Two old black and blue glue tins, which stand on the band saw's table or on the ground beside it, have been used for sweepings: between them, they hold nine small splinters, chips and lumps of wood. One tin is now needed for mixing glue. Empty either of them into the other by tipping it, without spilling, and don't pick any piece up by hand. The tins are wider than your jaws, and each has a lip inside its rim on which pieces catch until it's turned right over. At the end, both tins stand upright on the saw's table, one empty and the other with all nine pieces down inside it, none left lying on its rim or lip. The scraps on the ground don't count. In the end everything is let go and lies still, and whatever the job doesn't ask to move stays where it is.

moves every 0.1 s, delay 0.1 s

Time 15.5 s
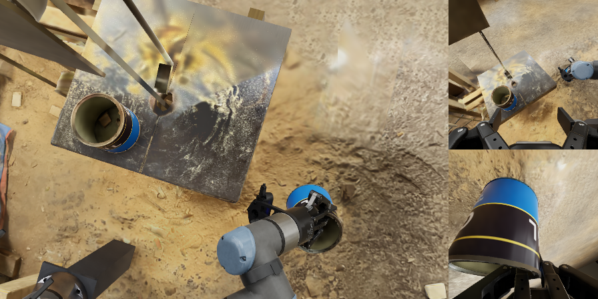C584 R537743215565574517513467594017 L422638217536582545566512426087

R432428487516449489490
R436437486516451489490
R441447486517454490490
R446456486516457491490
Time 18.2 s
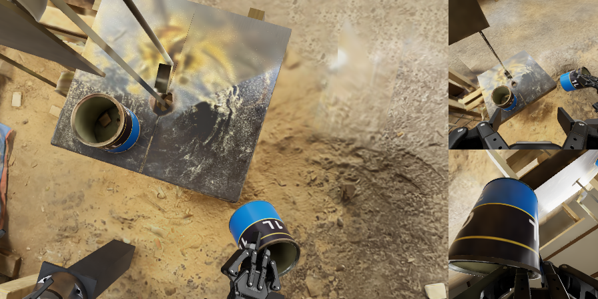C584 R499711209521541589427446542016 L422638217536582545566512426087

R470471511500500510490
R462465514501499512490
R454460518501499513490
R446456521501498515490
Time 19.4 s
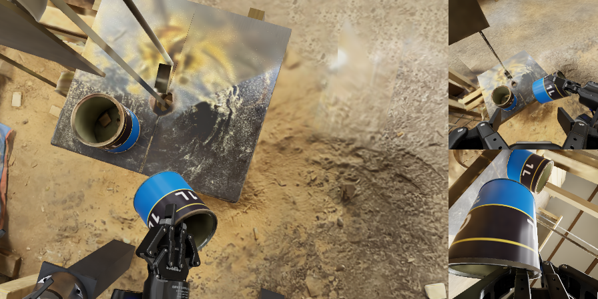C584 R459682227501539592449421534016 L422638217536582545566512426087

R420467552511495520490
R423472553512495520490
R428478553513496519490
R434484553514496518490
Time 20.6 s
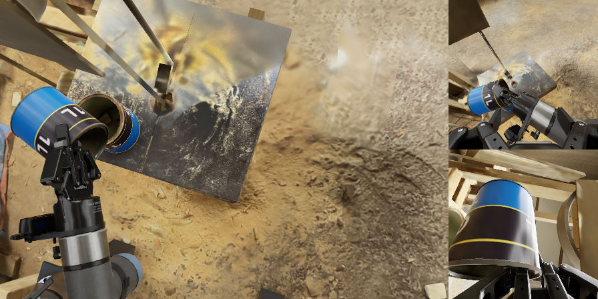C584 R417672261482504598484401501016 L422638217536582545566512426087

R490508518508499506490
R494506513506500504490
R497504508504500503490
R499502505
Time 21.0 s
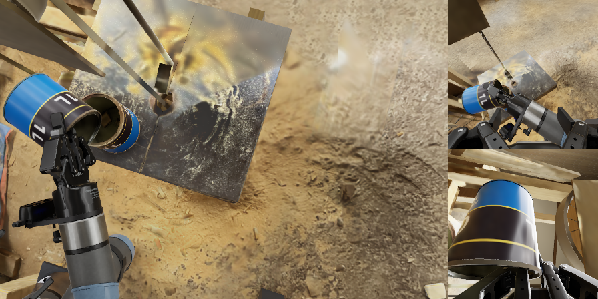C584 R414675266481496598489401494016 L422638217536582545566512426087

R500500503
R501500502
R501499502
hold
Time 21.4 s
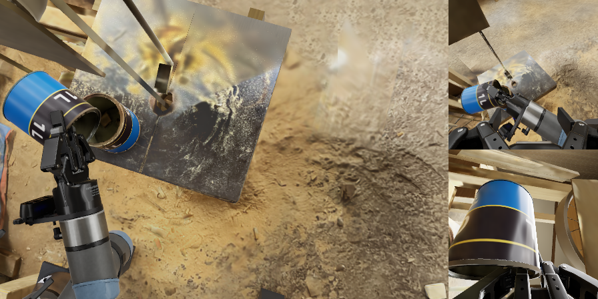C584 R413675267481494598490401492016 L422638217536582545566512426087

hold
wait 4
R499502502503498506490
R499503506507497512490
R497506510510496516490
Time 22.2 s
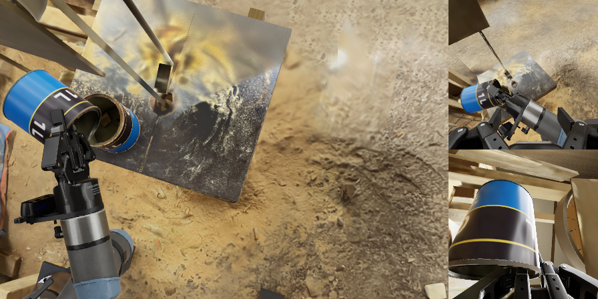C584 R413675267481493598491401491016 L422638217536582545566512426087

R495508514512496519490
R496508512510497516490
R495510513511497516490
R495512514511497517490
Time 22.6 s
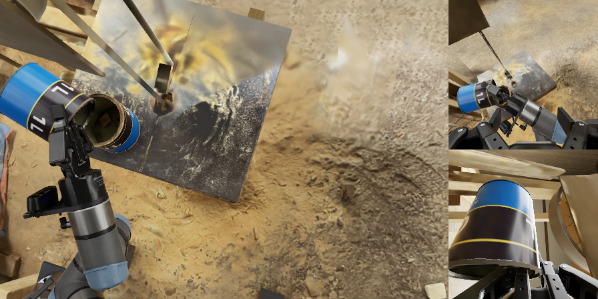C584 R413676270480481596505402482016 L422638217536582545566512426087

R496510511509497514490
R501511506509497514490
R506512500509497515490
R507510498507497512490
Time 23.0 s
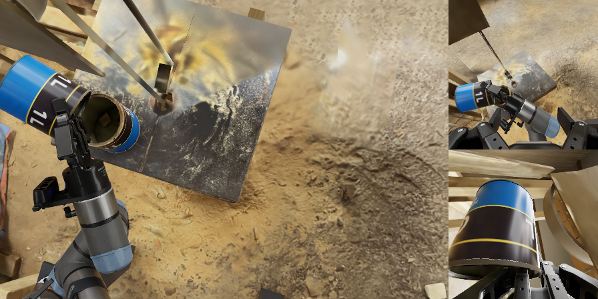C584 R412679273481471594518405474016 L422638217536582545566512426087

R510511494508497513490
R512512492509497514490
R511510493507497512490
R513510492508496514490
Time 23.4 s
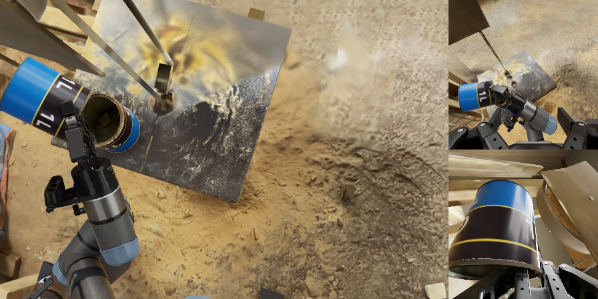C584 R414681272482462591528410468016 L422638217536582545566512426087

R515509491509494516490
R513507493508495514490
R516506493508493518490
R518504493508492521490
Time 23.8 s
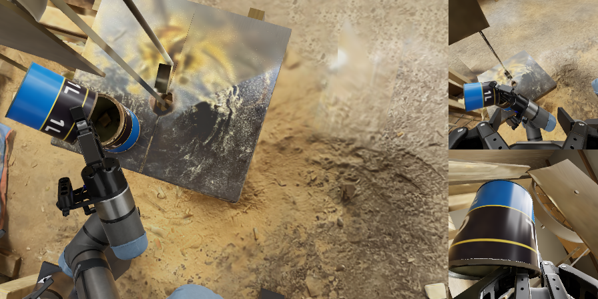C584 R417683270483454587540416463016 L422638217536582545566512426087

R515503495506494518490
R517502496505494521490
R518502497503493523490
R519503498501493527490
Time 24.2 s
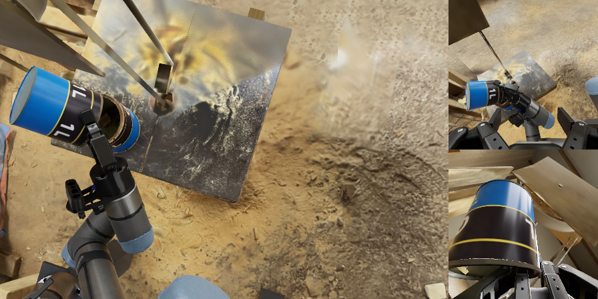C584 R421684268487446583555426461016 L422638217536582545566512426087

R520506499500493529490
R519508500498494531490
R517511501496495532490
R513513501495495532490
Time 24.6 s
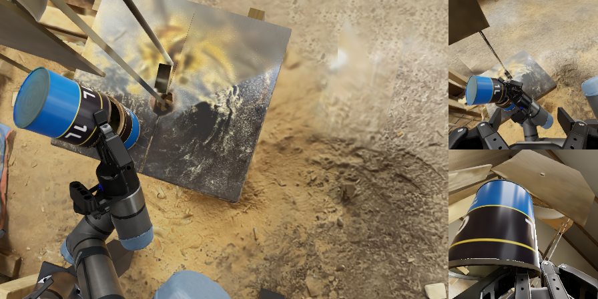C584 R426685268496443582572441463016 L422638217536582545566512426087

R510515501494496532490
R508517500495497533490
R507518500496498533490
R505518498498499533490
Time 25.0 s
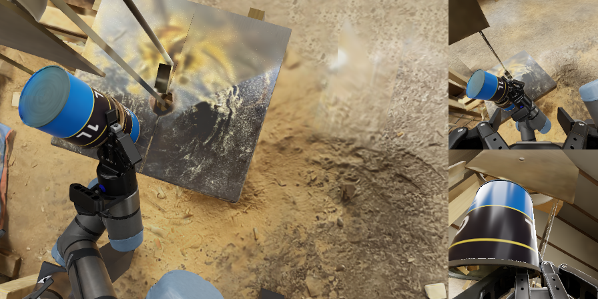C584 R430688269508447584587462467016 L422638217536582545566512426087

R504518496500499533490
R502517495502500530490
R501516495504500527490
R500515495505500524490
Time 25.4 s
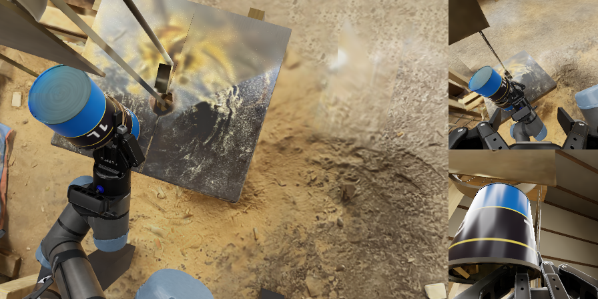C584 R431692268522450584594487468016 L422638217536582545566512426087

R499512496504500518490
R499510495504500516490
R498508493505500515490
R498507492505500515490
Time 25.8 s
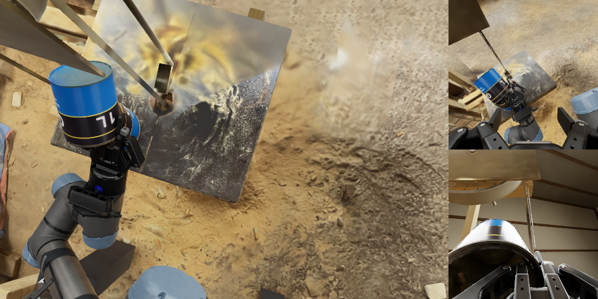C584 R432694267531451582594504467016 L422638217536582545566512426087

R498507492505500514490
R498505492507500512490
R499504492507500510490
R499502493508500509490
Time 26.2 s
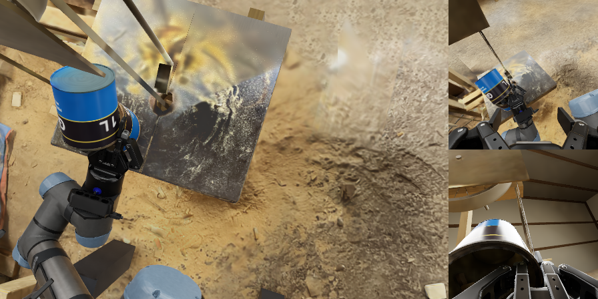C584 R432696266537451579593517467016 L422638217536582545566512426087

R499501493508499507490
R499501493508499506490
R498501493508499506490
R498501494506499505490
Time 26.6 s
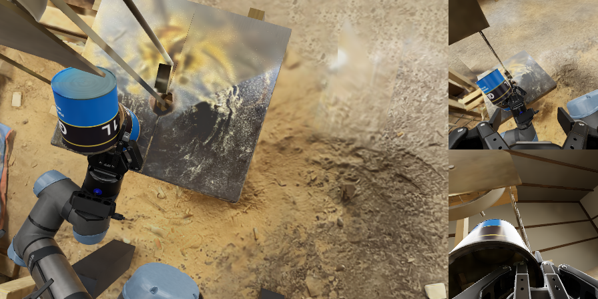C584 R433696264540448575592525468016 L422638217536582545566512426087

R498501495506499504490
R498501495506499503490
R498500495507499502490
R499500495507498502490
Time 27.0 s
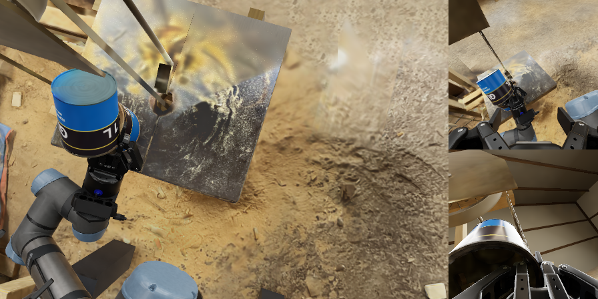C584 R433696263542446573591530470016 L422638217536582545566512426087

R500500495507498502490
R501501496507498502490
R501501496507498502490
R501501496507498501490
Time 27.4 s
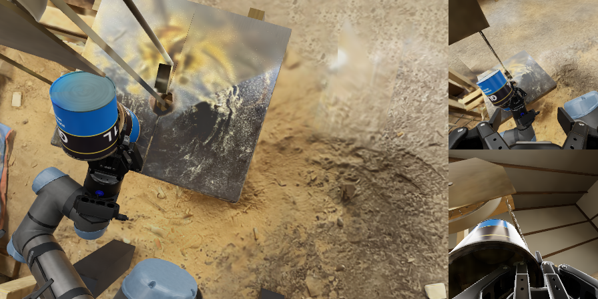C584 R433696262542442570590533474016 L422638217536582545566512426087

R500501496507499501490
R500501497505499501490
R500501498503500500490
hold
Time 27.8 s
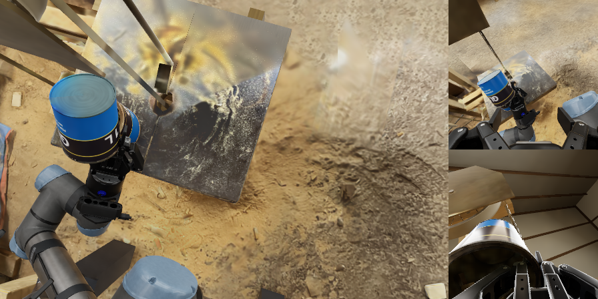C584 R433696261542439567590536476016 L422638217536582545566512426087

hold
hold
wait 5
R501499505497492503490
R501499509494485505490
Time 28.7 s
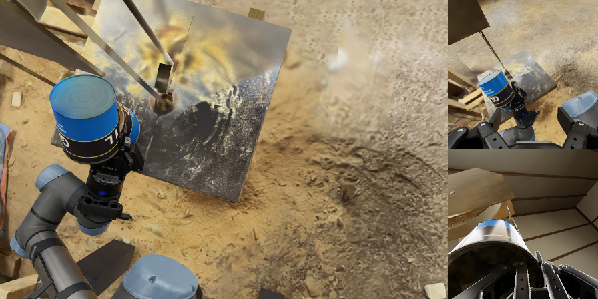C584 R433696261541438567591536477016 L422638217536582545566512426087

R502498513491479508490
R503496515489475509490
R503496516487473510490
R503496516486472510490
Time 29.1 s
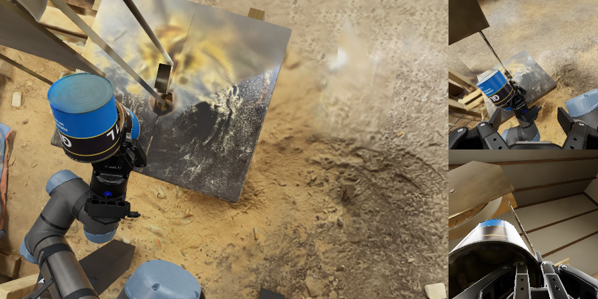C584 R433696263533444576591539489016 L422638217536582545566512426087

R502496516485472509490
R501496515484472509490
R500495515483472509490
R499495514483472508490
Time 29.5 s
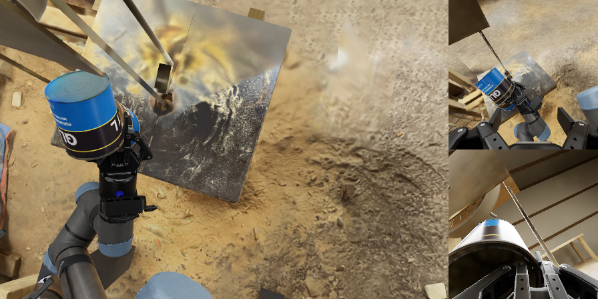C584 R433695267517456588589545505016 L422638217536582545566512426087

R499495513482472508490
R498495512482472507490
R498494511482472507490
R497494510481472506490
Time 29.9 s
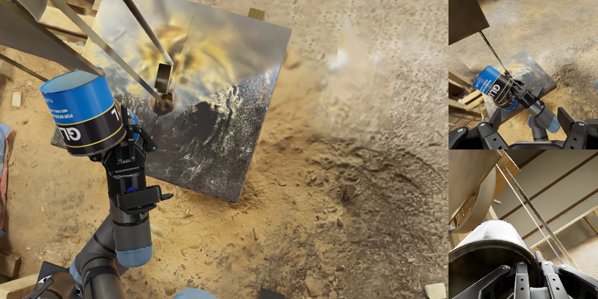C584 R432694271498469595583552519016 L422638217536582545566512426087

R497493508481472506490
R496492506480472505490
R496491503480473504490
R496490502480473503490
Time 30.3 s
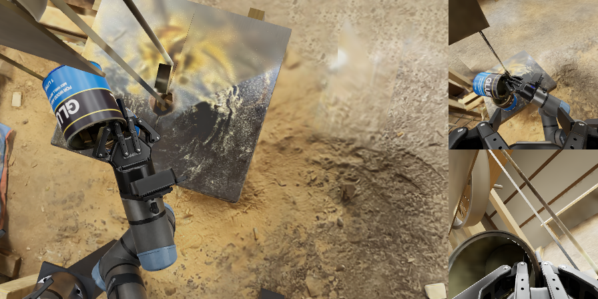C584 R431692274476483596575559529015 L422638217536582545566512426087

R496488499480473502490
R496487498480473502490
R497485495479474501490
R497484493479474500490
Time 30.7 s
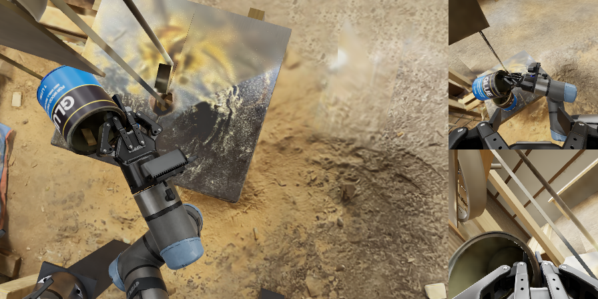C584 R429690274455498589567566535016 L422638217536582545566512426087

R498482490479474498490
R498479488479474498490
R500477486480475497490
R501476484480476496490
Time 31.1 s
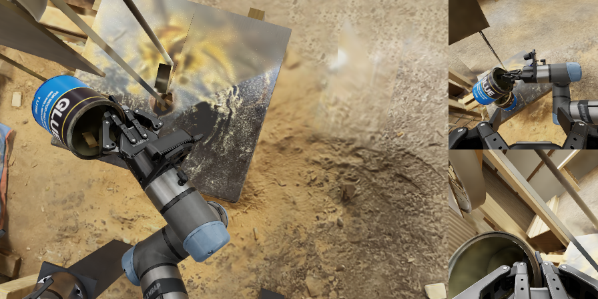C584 R428688272437514576560572536016 L422638217536582545566512426087

R501479486485481497490
R502479485486482496490
R503479485487483495490
R503480486488484495490
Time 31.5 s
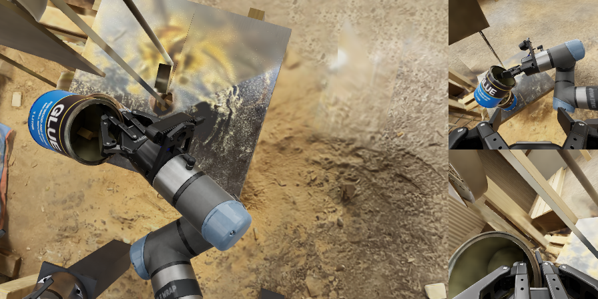C584 R428684269425527561556575535016 L422638217536582545566512426087

R504479485488484495490
R505479484488485494490
R505478483488485494490
R505481486491488495490
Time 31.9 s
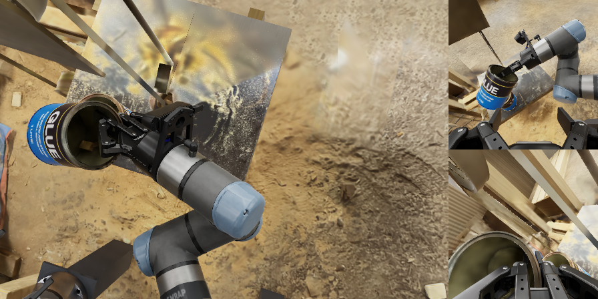C584 R428680266419536547554577534016 L422638217536582545566512426087

R505481485492488495490
R506481485492488495490
R507480484492488494490
R507480484492488494490
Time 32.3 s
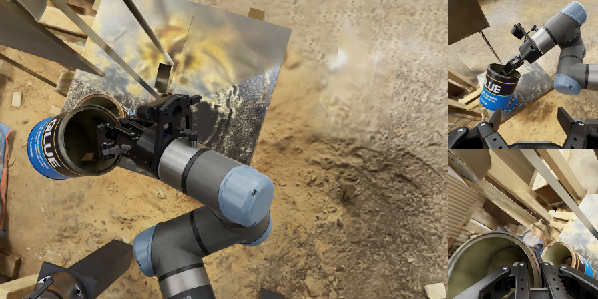C584 R429677262417544535554577533016 L422638217536582545566512426087

R507479483492489494490
R508479483493489494490
R508479483493489493490
R509479482493489493490
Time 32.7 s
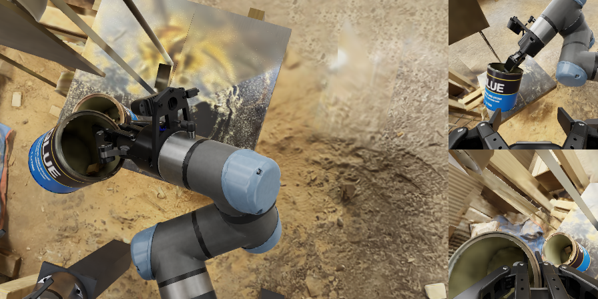C584 R431673258417550523555577533016 L422638217536582545566512426087

R508481485494491494490
R506485489496493496490
R504489492498496498490
R502492496
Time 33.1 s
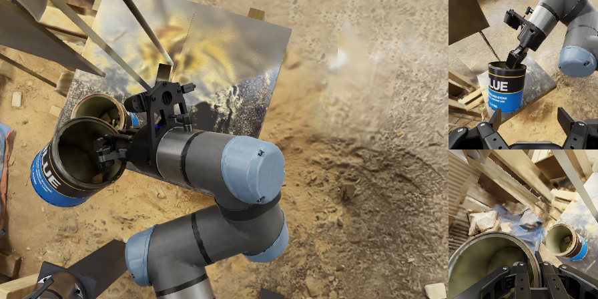C584 R433669255418556514557576533016 L422638217536582545566512426087

R501494497
R501495498
R501496499
R501496499
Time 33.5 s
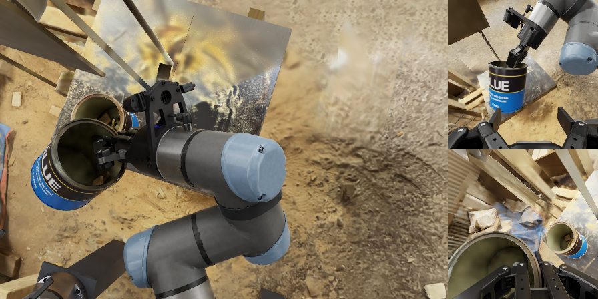C584 R433669254418556512557576533016 L422638217536582545566512426087

R500497500
hold
hold
hold
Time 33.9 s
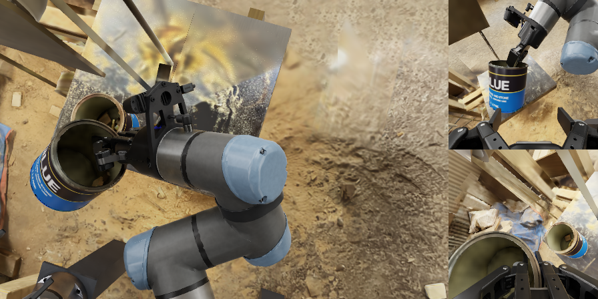C584 R433668254418556512556575534016 L422638217536582545566512426087

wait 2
R501503501501500499490
R504508502502499497490
R510517505505497495490
R516527508509495492490
R524538511512492489490
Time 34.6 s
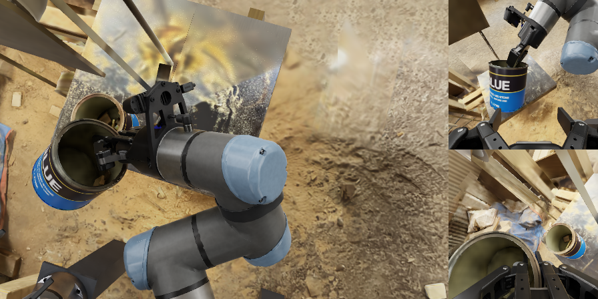C584 R434669254419557513557574536016 L422638217536582545566512426087

R531548513515489485490
R537557513517487483490
R543563513518484480490
R548568511519481479490
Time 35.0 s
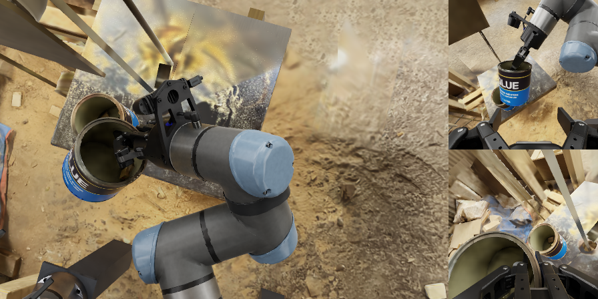C584 R441678257424564514561562549016 L422638217536582545566512426087

R552570508519478478490
R555571505518476477490
R556569502516475477490
R555566499514474478490
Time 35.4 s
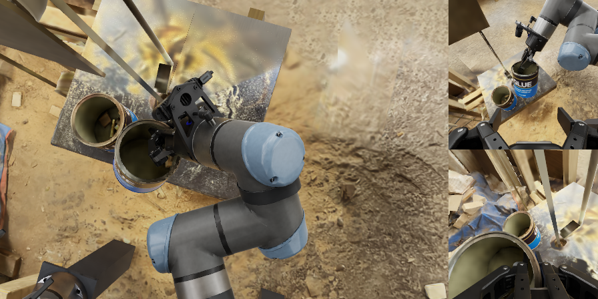C584 R452693259435575513561541567016 L422638217536582545566512426087

R553562496512475480490
R549556494510476482490
R544548493508478485490
R536540493506481488490
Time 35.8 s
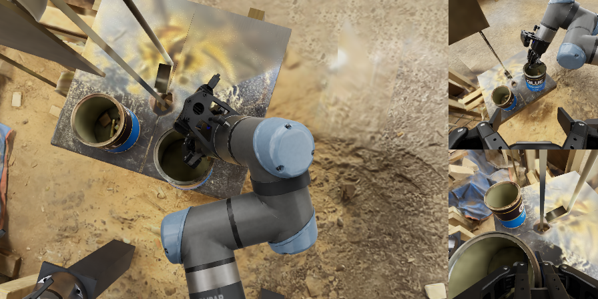C584 R465708258446584510551523583016 L422638217536582545566512426087

R527530494503486491490
R518521495502491494490
R511513497500495496490
R507509498500497498490
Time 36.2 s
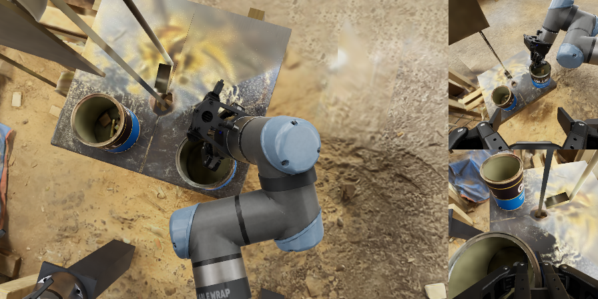C584 R472714257452588507542516589016 L422638217536582545566512426087

R504506498
R503505499
R502505499
R501504499
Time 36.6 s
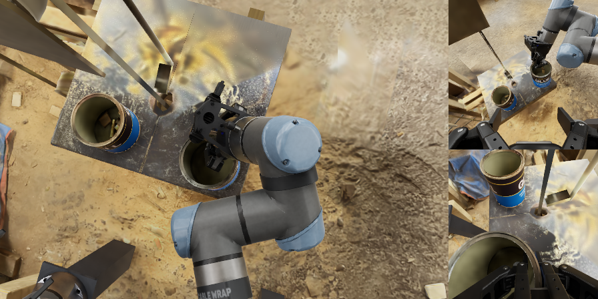C584 R473715257453588506540515590016 L422638217536582545566512426087

R501503499
R500502499
hold
hold
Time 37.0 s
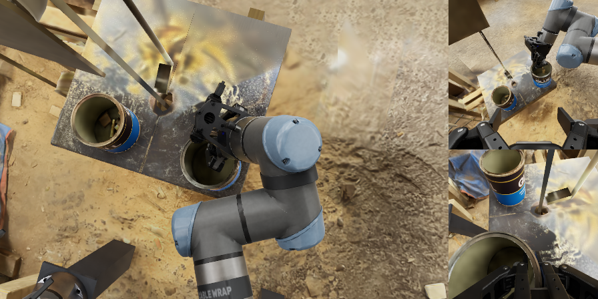C584 R473716257453588506540515590016 L422638217536582545566512426087

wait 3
R500502500
R500506500501500499490
R500510500502500499490
R500513500503500498490
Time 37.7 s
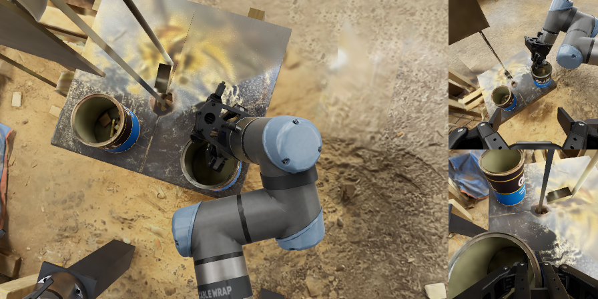C584 R473717256453588506540515590016 L422638217536582545566512426087

R500514499503500498490
R499514499504500499490
R499513498503500499490
R498513498
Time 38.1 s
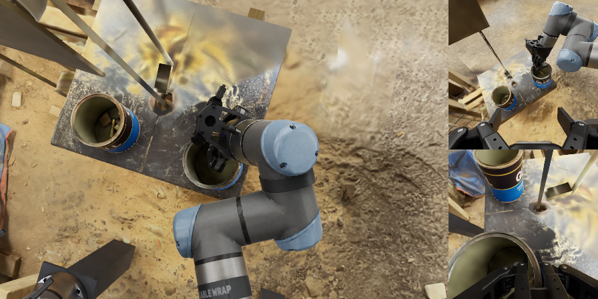C584 R474721256455589508541513590016 L422638217536582545566512426087

R498510498501499500523
R498506499501499500523
R498503499501499500523
R498502499500499500523
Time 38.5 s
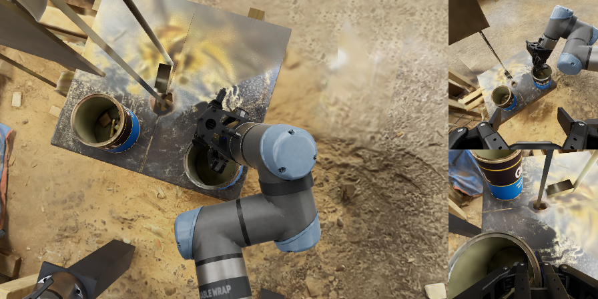C584 R474723256455589509541511591020 L422638217536582545566512426087

R498502499500500500515
R499501499
hold
hold
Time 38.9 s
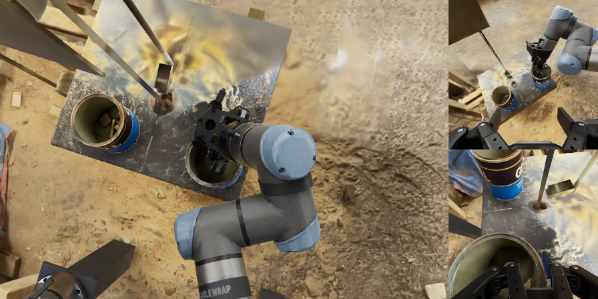C584 R473724256455589509541511591039 L422638217536582545566512426087

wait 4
R502493500
R504488500
R505485500
R507481501
R508479501
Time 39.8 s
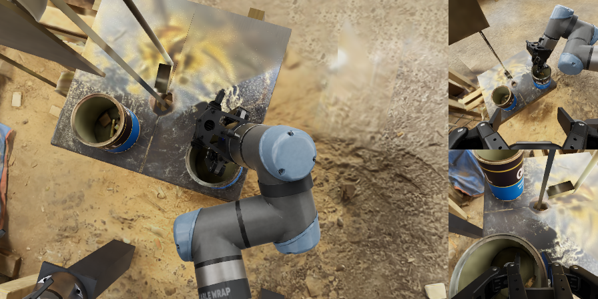C584 R473722256455589509541511591039 L422638217536582545566512426087

R509480501
R509479501
R509478501
R508479501
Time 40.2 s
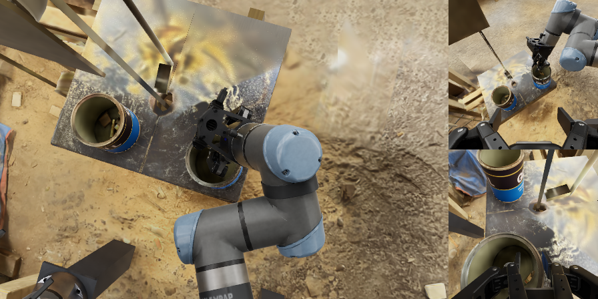C584 R475717256455589509541511591039 L422638217536582545566512426087

R509478500
R509478500
R509479500
R509479501
